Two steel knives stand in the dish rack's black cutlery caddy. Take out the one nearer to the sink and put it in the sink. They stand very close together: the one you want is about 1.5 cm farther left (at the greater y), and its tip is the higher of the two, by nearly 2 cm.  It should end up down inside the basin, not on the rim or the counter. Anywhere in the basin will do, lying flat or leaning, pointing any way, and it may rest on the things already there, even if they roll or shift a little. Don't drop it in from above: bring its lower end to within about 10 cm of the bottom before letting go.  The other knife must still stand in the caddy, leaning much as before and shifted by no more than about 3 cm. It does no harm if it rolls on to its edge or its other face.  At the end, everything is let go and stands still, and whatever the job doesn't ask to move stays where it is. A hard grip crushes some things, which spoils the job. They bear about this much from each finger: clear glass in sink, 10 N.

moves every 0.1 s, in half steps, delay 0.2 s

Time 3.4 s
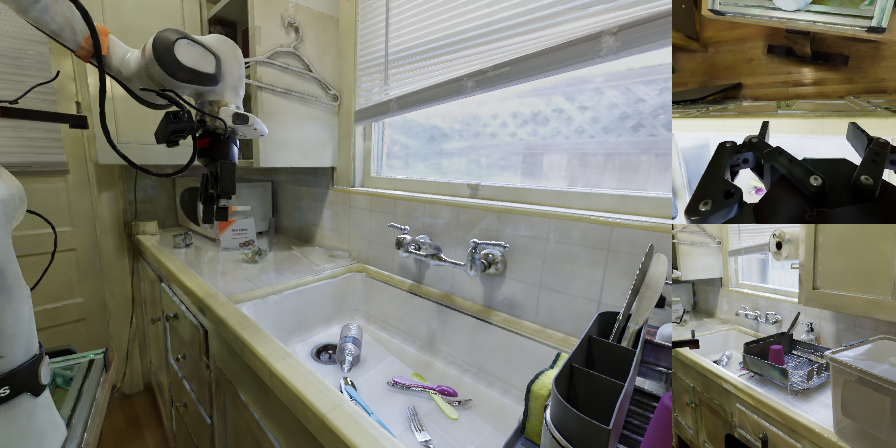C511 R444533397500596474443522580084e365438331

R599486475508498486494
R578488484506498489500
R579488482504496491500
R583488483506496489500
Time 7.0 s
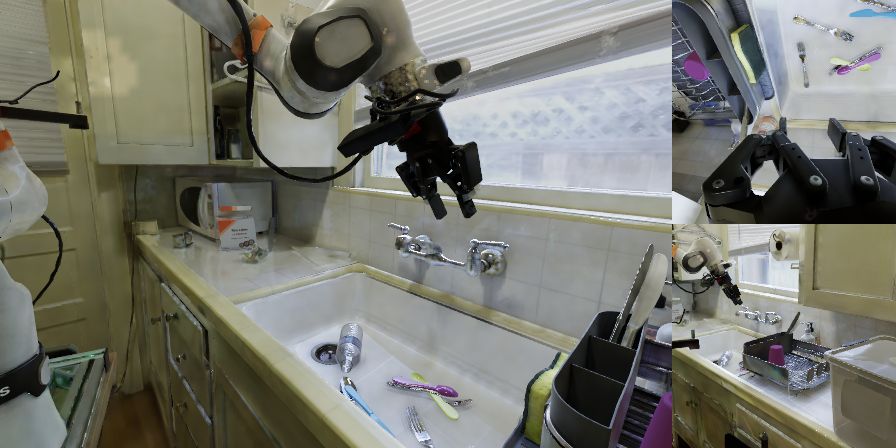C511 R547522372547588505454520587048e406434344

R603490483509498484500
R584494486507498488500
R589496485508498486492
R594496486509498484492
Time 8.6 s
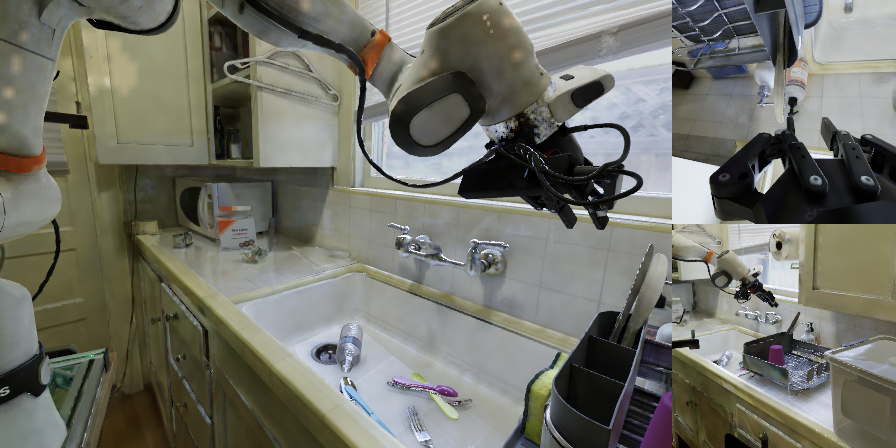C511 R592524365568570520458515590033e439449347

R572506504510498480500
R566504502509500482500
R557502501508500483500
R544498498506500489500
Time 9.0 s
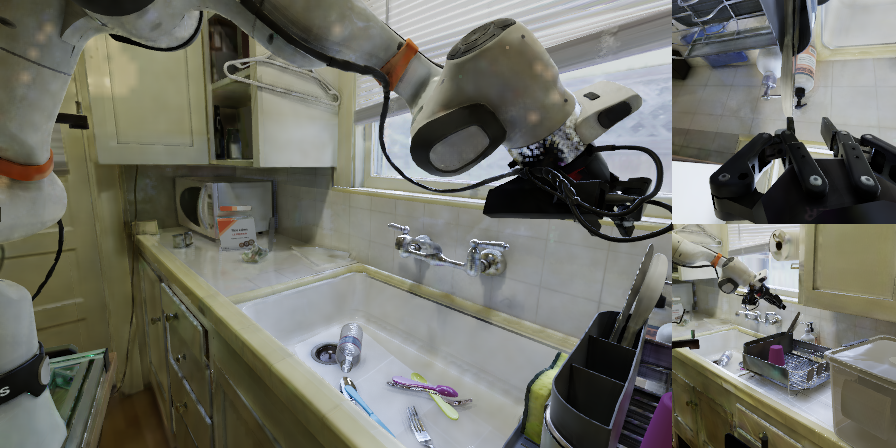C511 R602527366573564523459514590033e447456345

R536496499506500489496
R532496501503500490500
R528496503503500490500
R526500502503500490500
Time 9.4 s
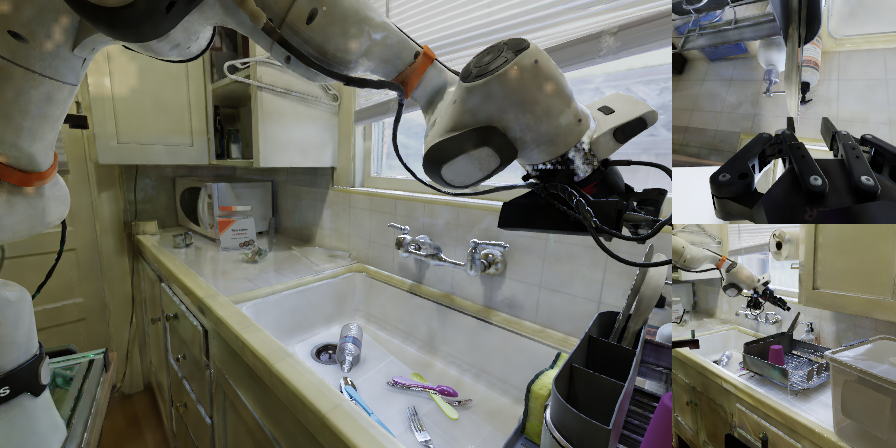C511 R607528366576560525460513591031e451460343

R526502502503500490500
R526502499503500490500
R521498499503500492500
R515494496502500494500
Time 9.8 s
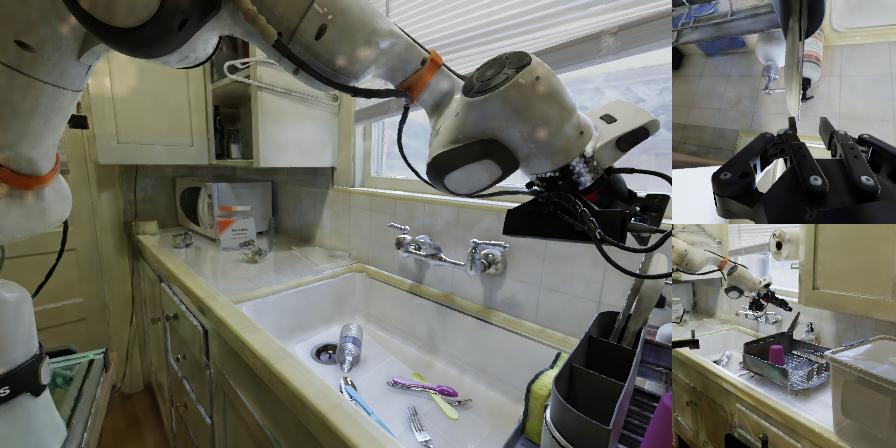C511 R609530367577557526460512591029e454463342

R511490496
R508488496
R508490496
R505492496
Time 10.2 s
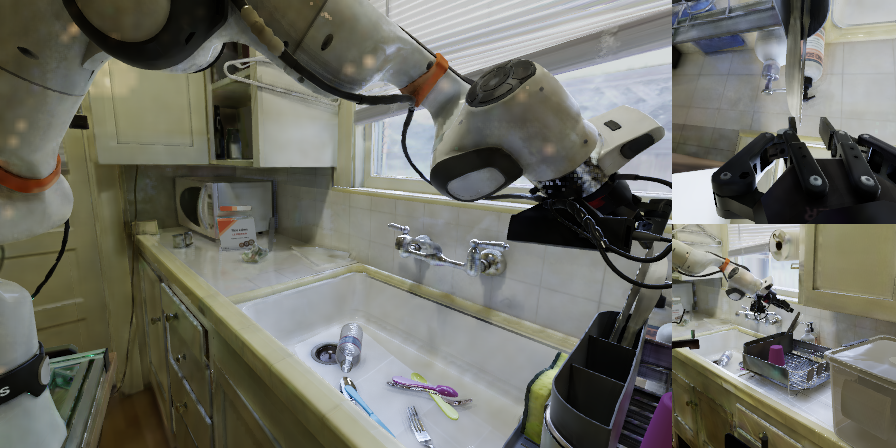C511 R611530367578556527460512591029e455465341

R505494496
R502496497
hold
hold
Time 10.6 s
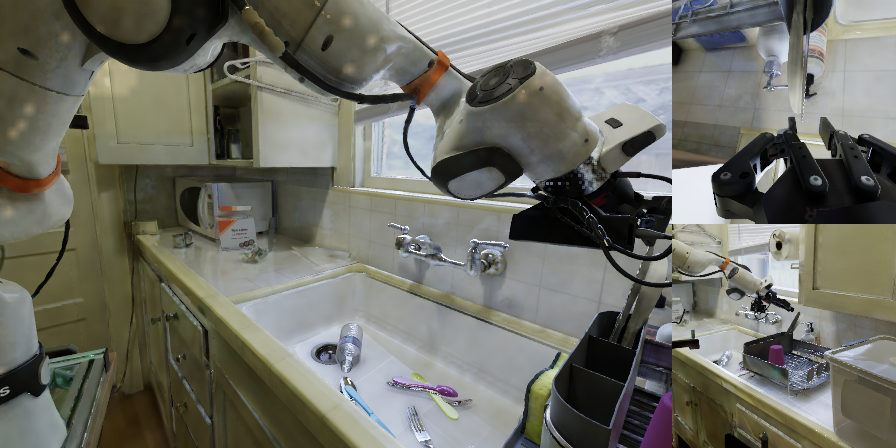C511 R612529367579555527460512591029e455465341

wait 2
R506508502
R514516505
R524528508
R529534512
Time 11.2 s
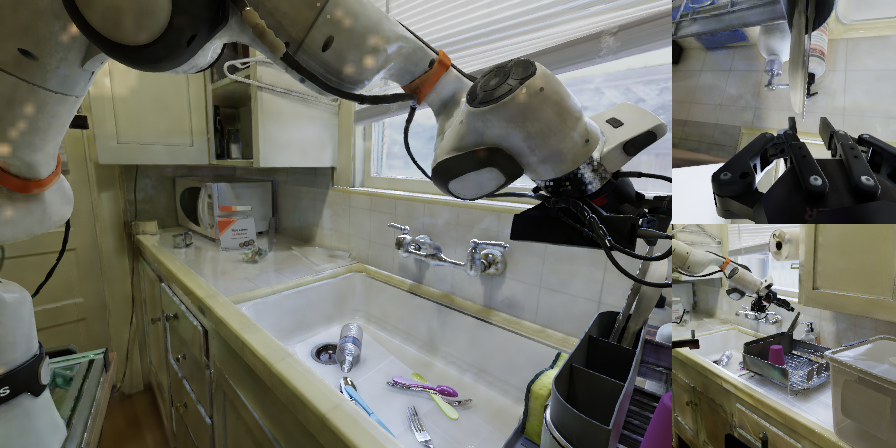C511 R612529367579555527460513591029e456466341

R526528512
R526526512497502498500
R526522509
R524518508
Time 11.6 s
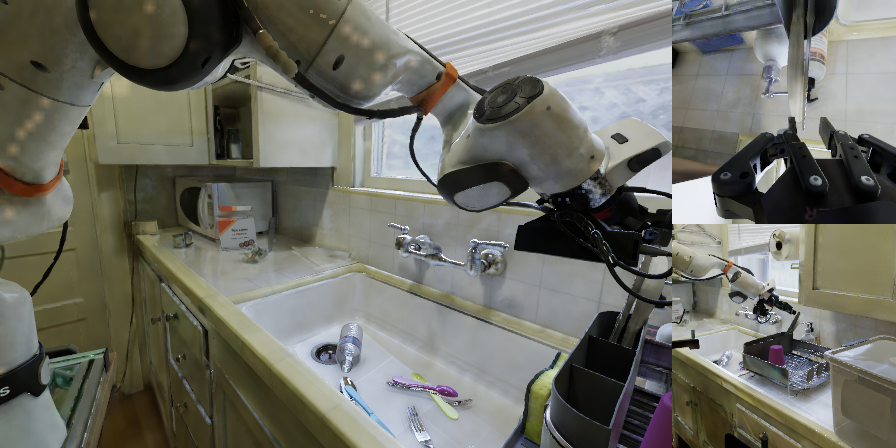C511 R615534368579555527461511591029e459470341

R522516507
R518510503
R518510503
R516510505
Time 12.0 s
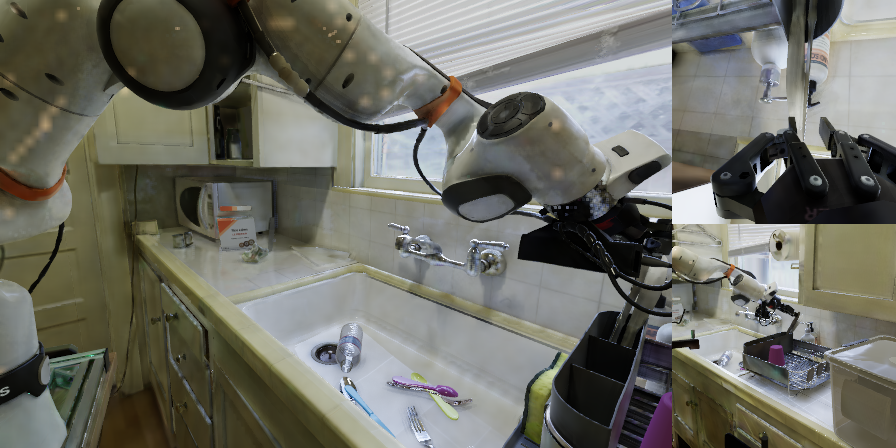C511 R617537369580554527461512591029e461473342

R515512506
R514512508
R511508506499502502471
R508504503499502502471
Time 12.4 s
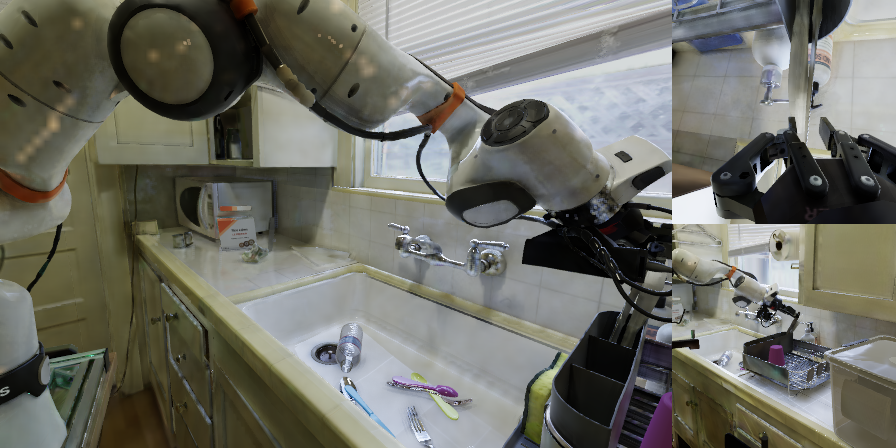C511 R619539370580554527461513591029e462476343

R505502504499502502474
R503500502499502502484
R502500504499500502494
R502500504
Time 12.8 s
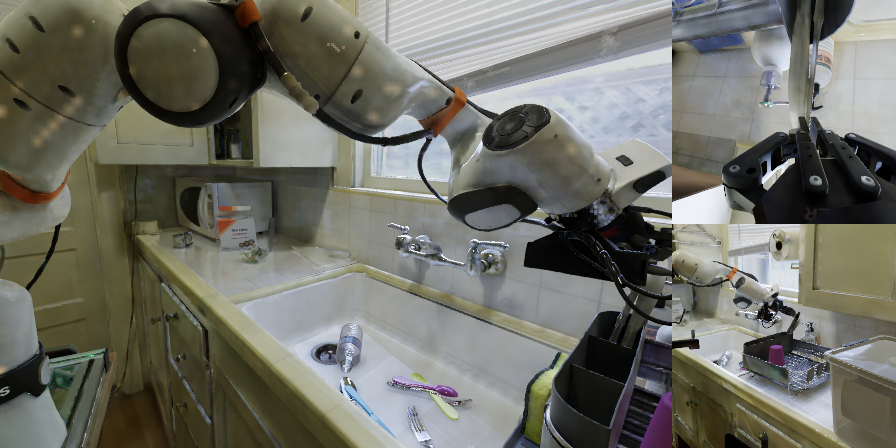C511 R620539370580554526461513591004e463477344

hold
hold
hold
hold
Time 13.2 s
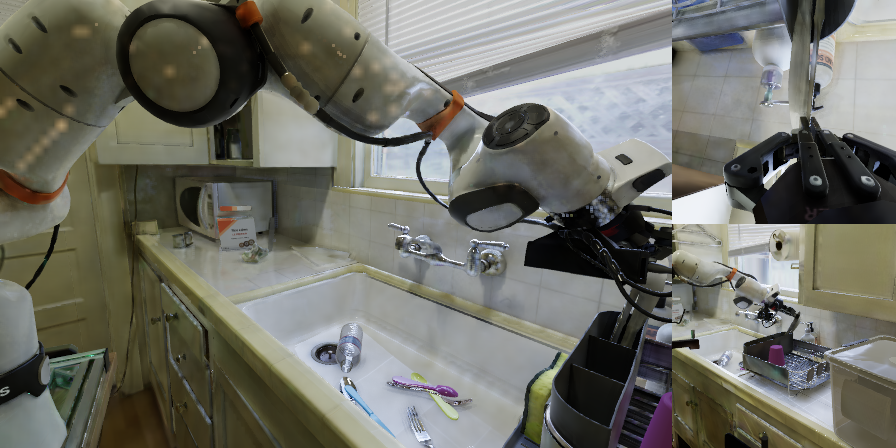C511 R620539370580554526462514591003e463477344

hold
hold
hold
hold
hold
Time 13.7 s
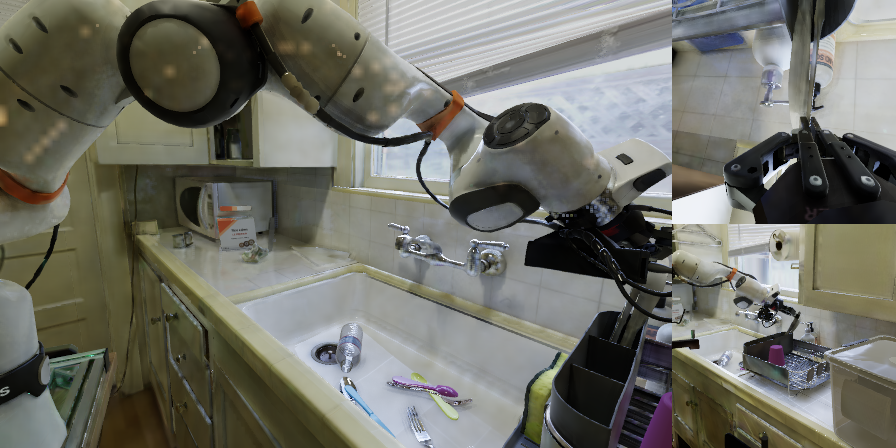C511 R620539370580554526462514591003e463477344

hold
R499486502
R498472503500502500498
R498442503
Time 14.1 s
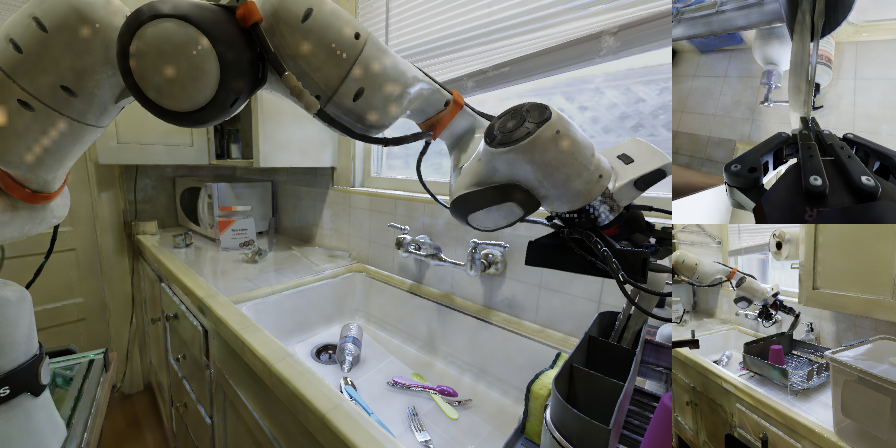C511 R620539370580554526461513591003e463477344

R494416501497504500498
R491388498496504499498
R488368493496506499498
R484370491496506499498
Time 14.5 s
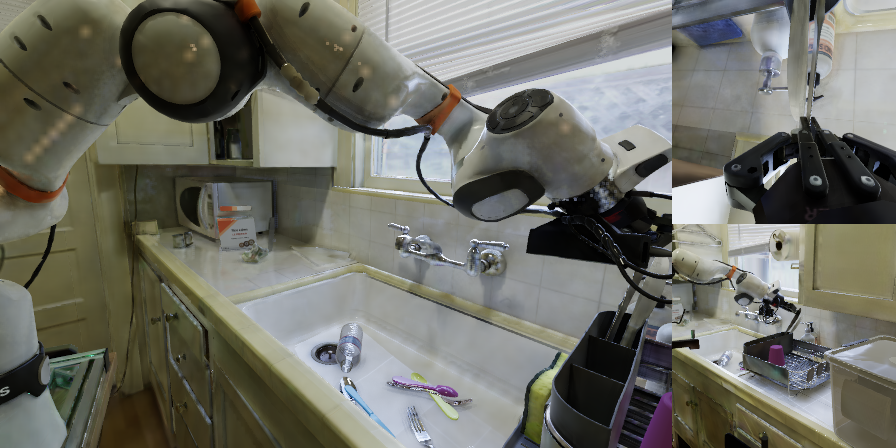C511 R621533371580554526462513592002e462475346

R483380490496506499498
R482406487497504500498
R485430486
R486458485
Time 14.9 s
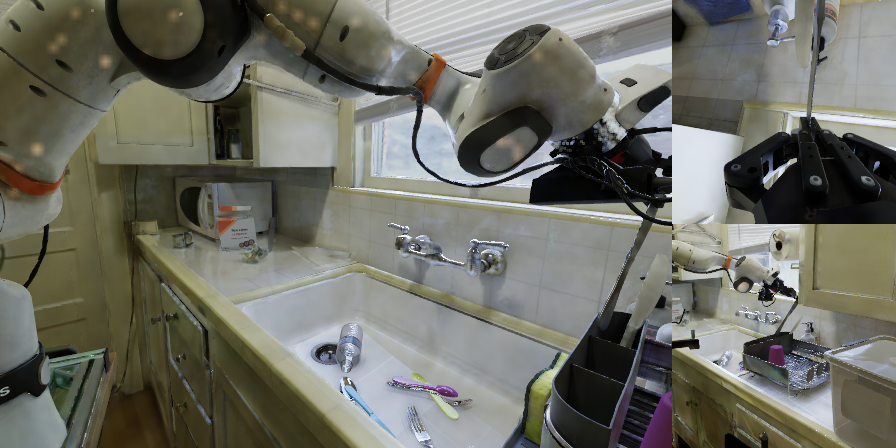C511 R621514372582553523464515592002e458469350

R488478486
R490490487
R490494490
R490494490
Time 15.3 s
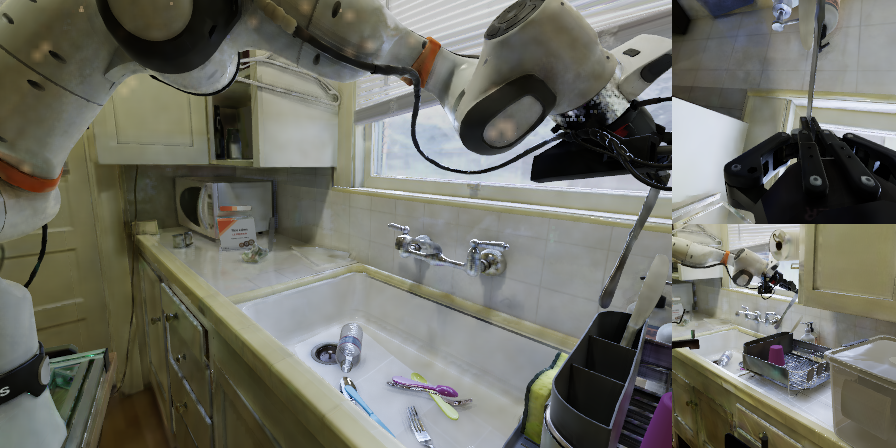C511 R621508372581553523464515592002e456467351

R489494492
R489494494
R490498497
R488502499
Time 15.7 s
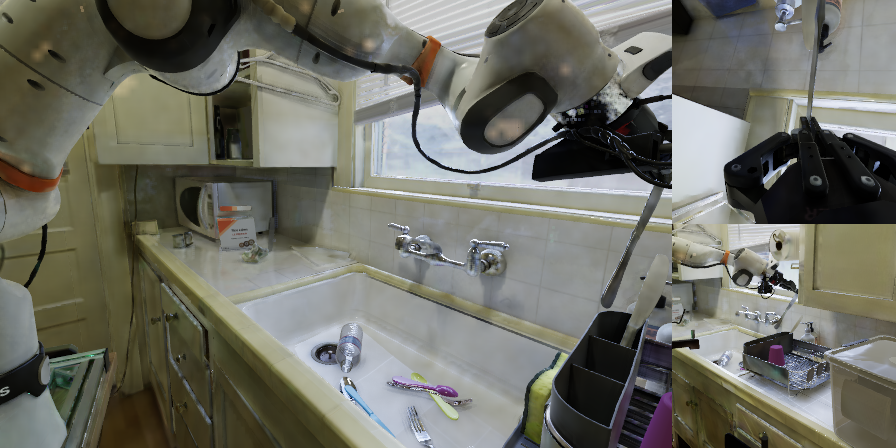C511 R621507371582553522465516592002e456467351

R493504500
R494504501
hold
hold
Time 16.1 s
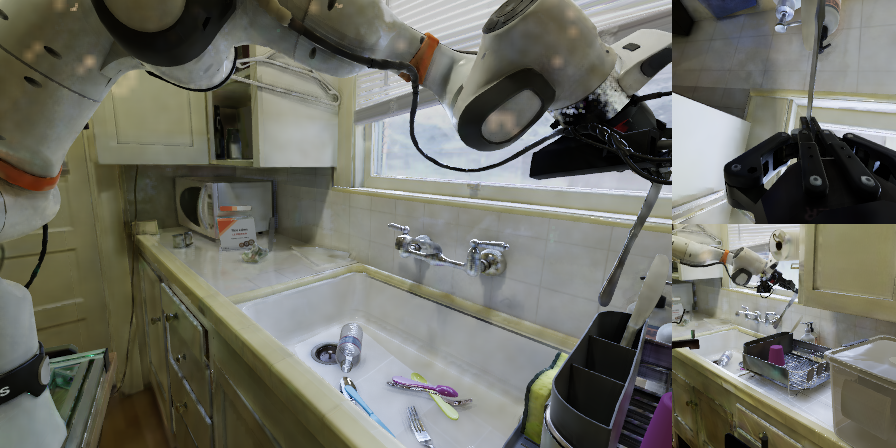C511 R620507371581554522465516592003e455465350

hold
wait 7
R488502509500504503498
R474504521502504507498
R451510538506506512498
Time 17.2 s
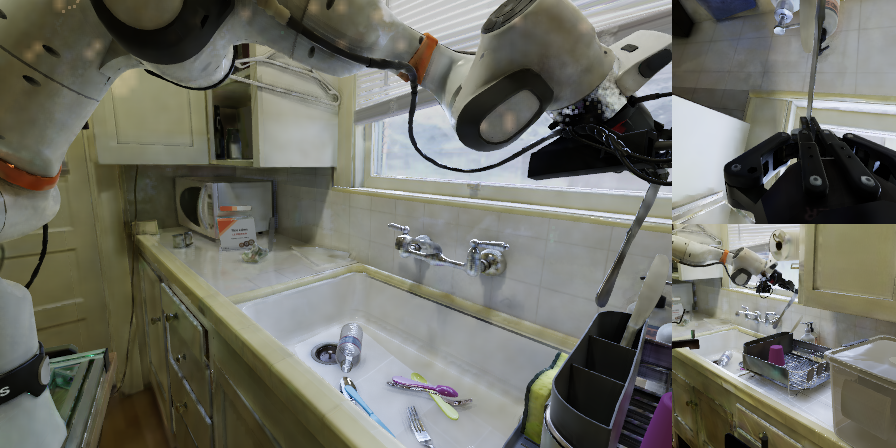C511 R619507371581554522465515592002e454464351

R429514551508506519498
R424516548510506520498
R415524549510504523498
R412532546511506526498
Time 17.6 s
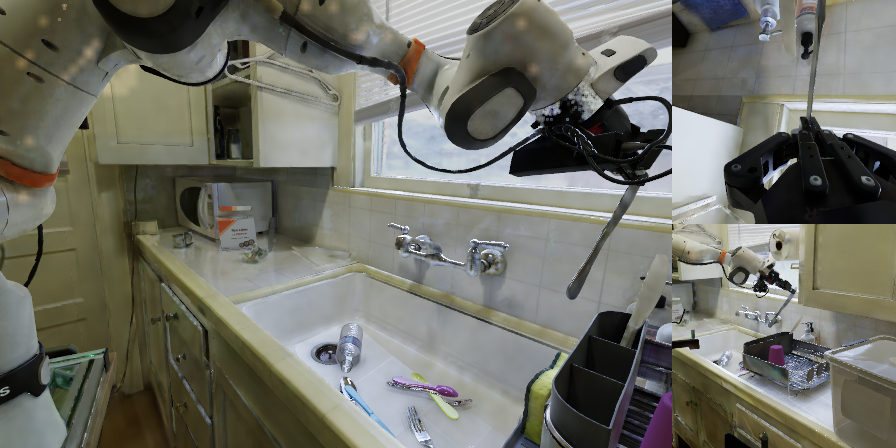C511 R614508376579557521467511594002e451462353

R409540547511506528498
R429532537509504522498
R432538536509504522498
R431546538510504523498
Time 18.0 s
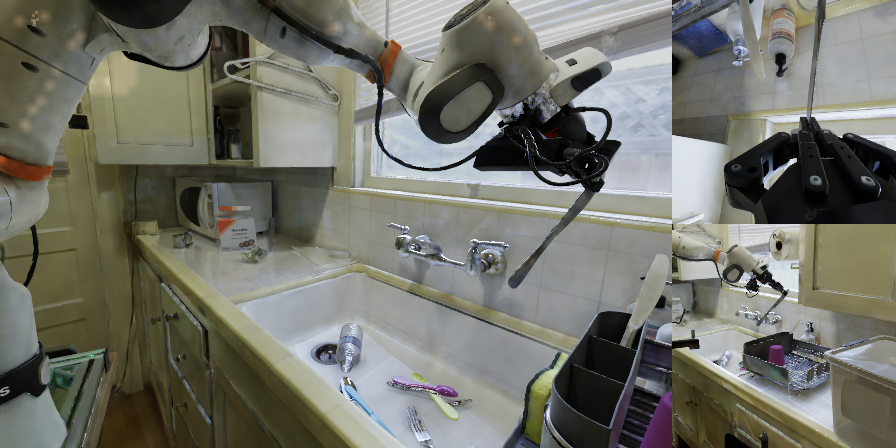C511 R603513385573565522470501595002e445455356

R427556543511504526498
R442542536507502520498
R445548536507504520498
R447556537510504523498
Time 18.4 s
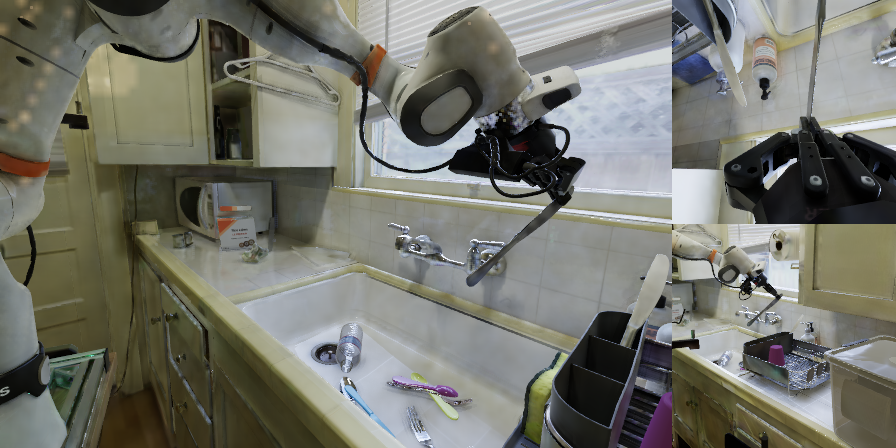C511 R595519389567570523473494596002e441453358

R444566541512504524498
R456550532508502519498
R460556533510502517498
R462562534513504520498
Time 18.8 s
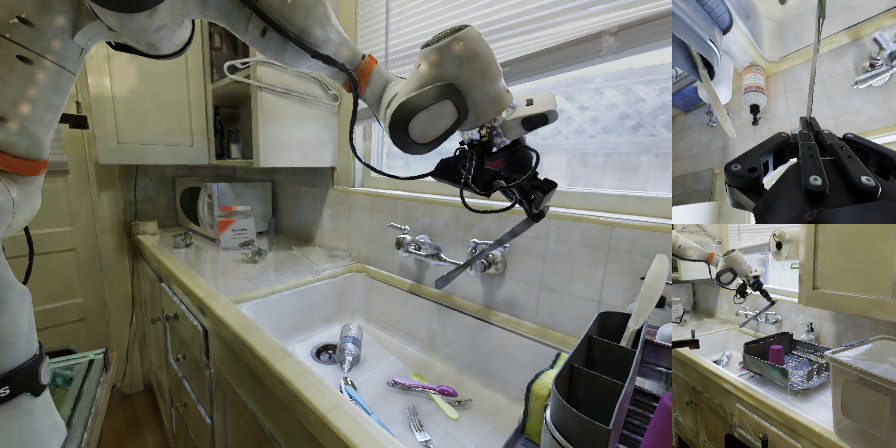C511 R588527394560576524477488597002e440452359

R461576538513504522498
R472558534512502517498
R481564535512502517498
R486574535512504517498
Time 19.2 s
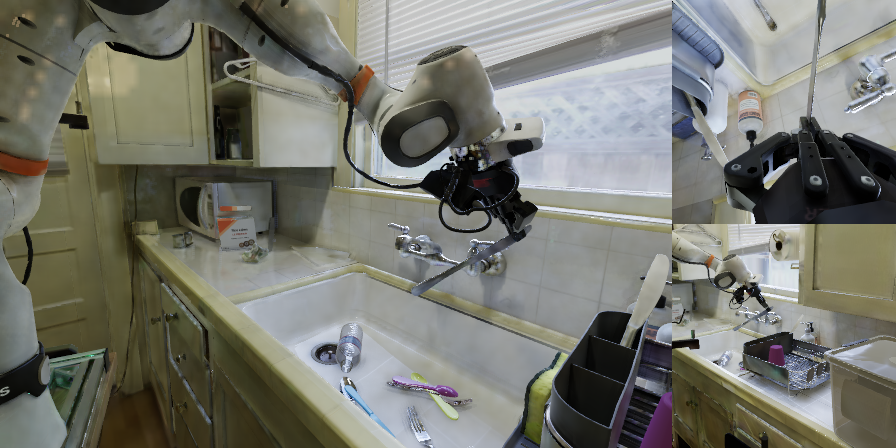C511 R582538397553581526482481597002e440452360

R486590535514504518498
R495572529512504514498
R498576526512502514498
R502580524514504515498
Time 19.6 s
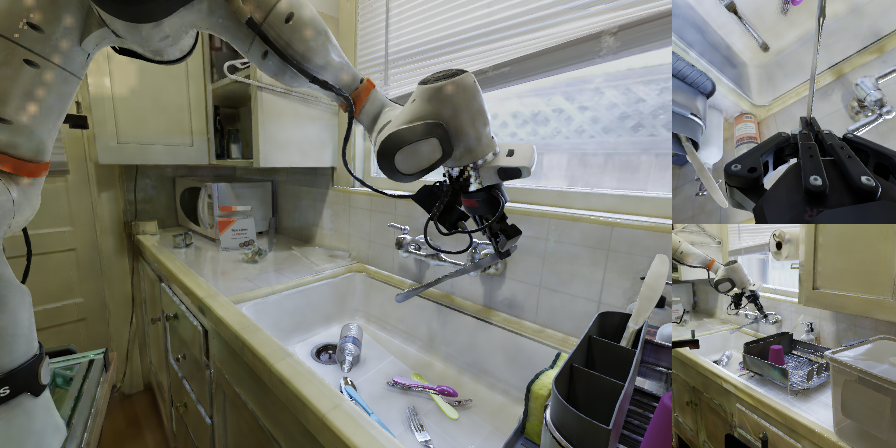C511 R578549399547584528486476596002e442454360

R502588527515504516498
R509570524513502512498
R513572525513502512498
R517576528513502512498
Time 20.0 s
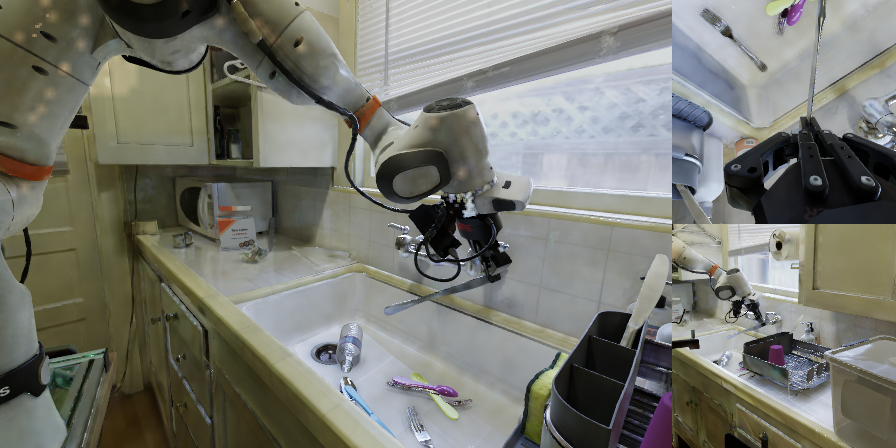C511 R575559400542586529490473596002e445457361

R517586530515502514498
R519568527513502510498
R522574527513502510498
R522578527513502510498
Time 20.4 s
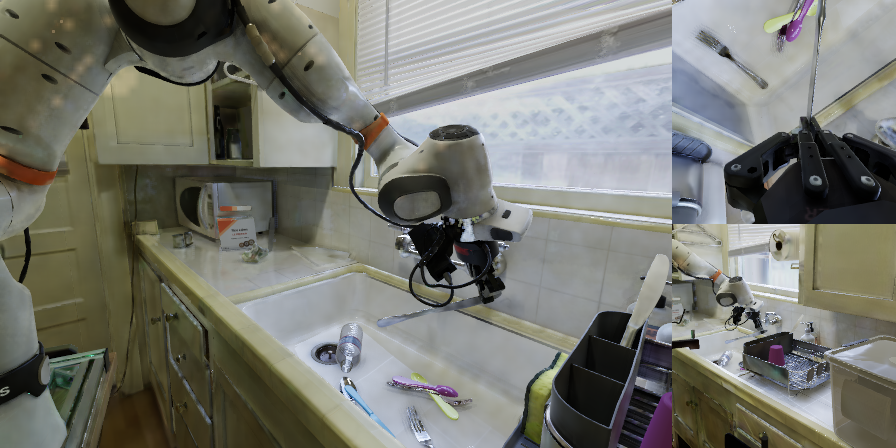C511 R574570401536588530494469595002e449462361

R521590529514502511498
R522572527513500510498
R523576525514500508498
R523580525514500508498
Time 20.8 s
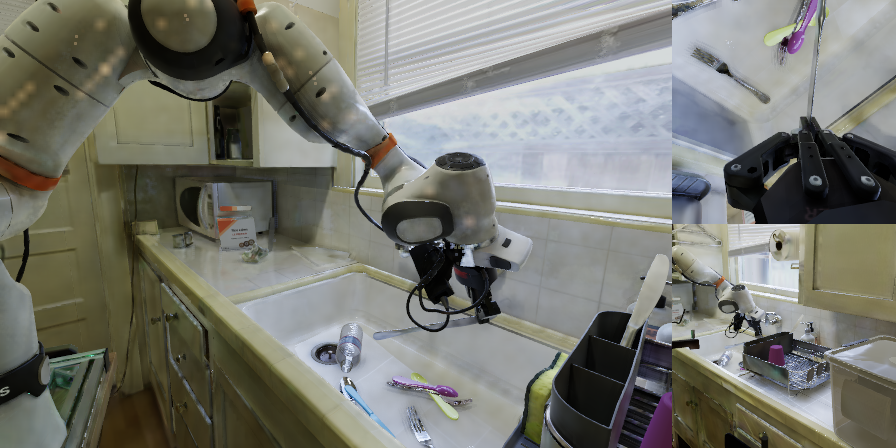C511 R573583402531589532498467594002e454468362

R522590527516502509498
R522572524512500507498
R523576525514500505498
R523580525514500505498
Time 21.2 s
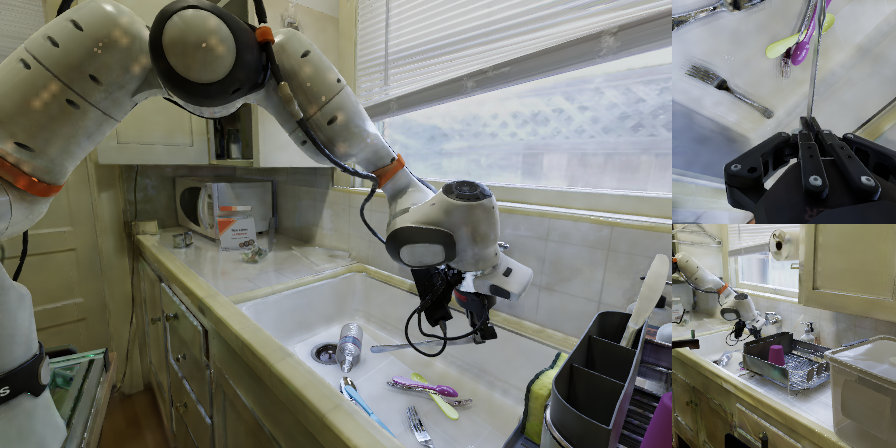C511 R572593402528590533501465594002e458474362

R523590525515500506498
R524572521514500505498
R524578521512498504498
R524582521513498502498
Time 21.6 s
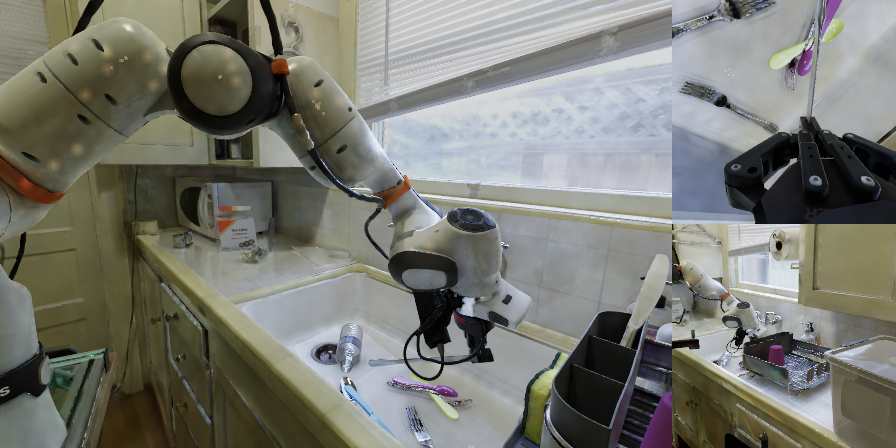C511 R572604403525591534504463593002e462481362

R523592523513500502498
R523574520513498502498
R524572518512498501498
R527564518513498500498
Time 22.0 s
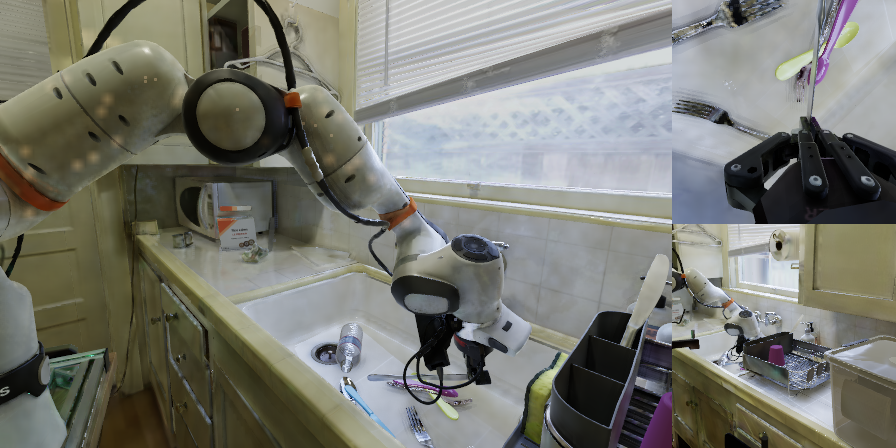C511 R572615403522591535506462592002e465490362

R525560519513498500498
R522556517513498500498
R521550516513498500498
R521534516511498498498
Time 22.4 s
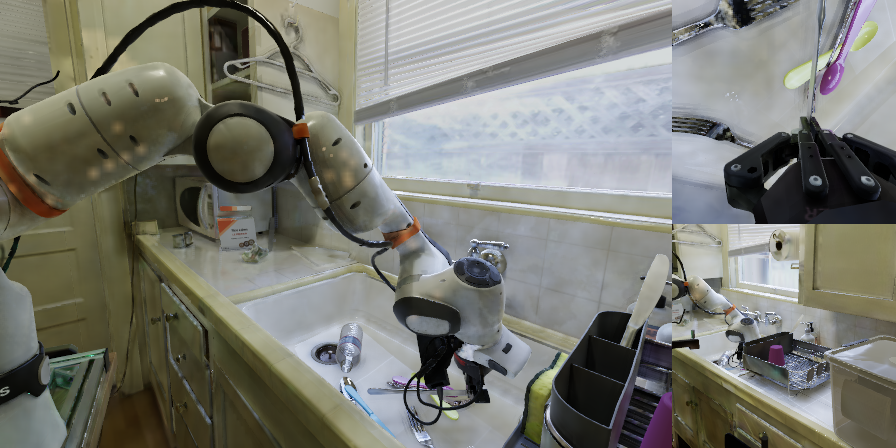C511 R572625404521591536507462592002e468498362

R521528516511498498498
R521524516511498498498
R518524516510498500498
R515526514510498500498
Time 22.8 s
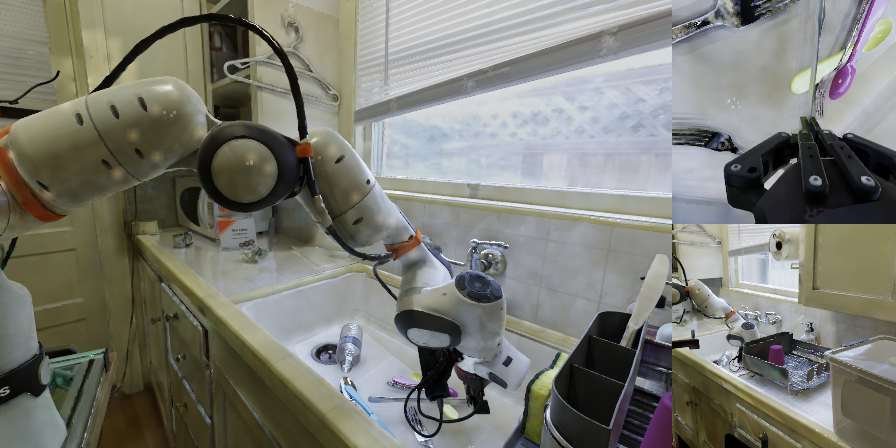C511 R573629404521591537508461592002e469503362

R515528514510498500498
R513528512510498500498
R514522511510498500498
R514516511508498499498
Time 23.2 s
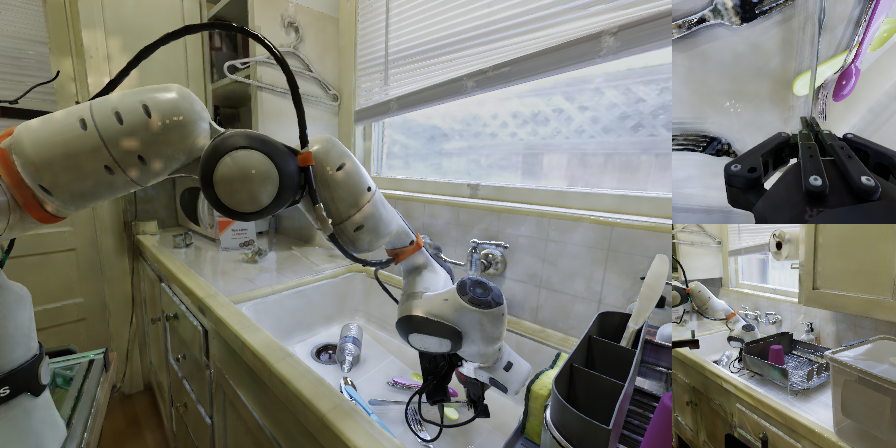C511 R573632404520591537508461592002e469505362

R514512511508498499498
R514508511508498499498
R512508511508498499498
R512508511508498499498
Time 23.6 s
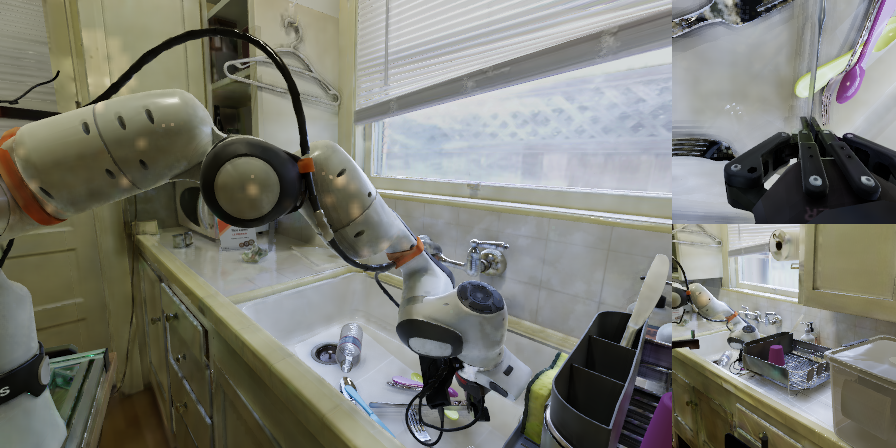C511 R574633404520591537508460592002e469507362

R511508508508500499498
R510506507507500498498
R506502505
R505500504
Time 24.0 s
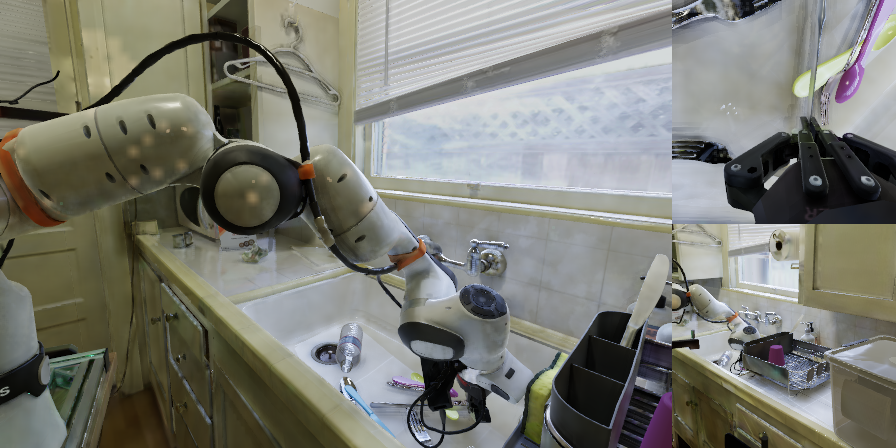C511 R574634405520590540507458591002e469509361

R500496503
R499496502
R497498500
R496498499
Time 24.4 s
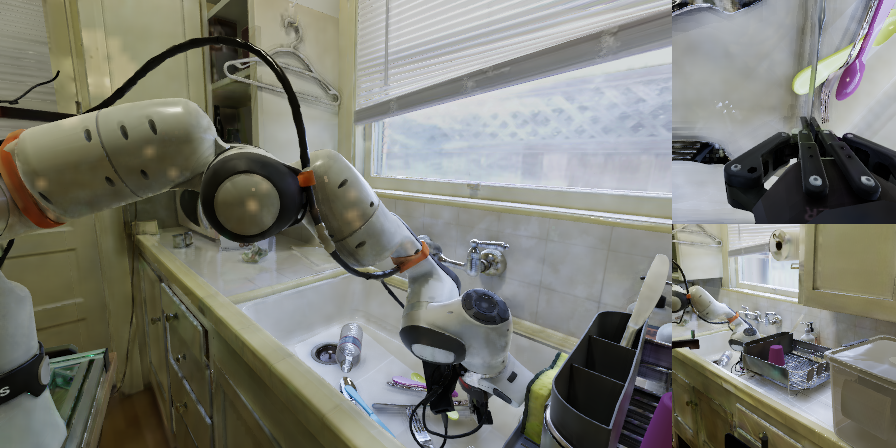C511 R575634406521589541507457590002e470510360

R497498498
R497498498
R497498498
R497498498
R497498498
R497498498499500502523
R497498498499500502523
R497498498499500502522
R497498498499500502512
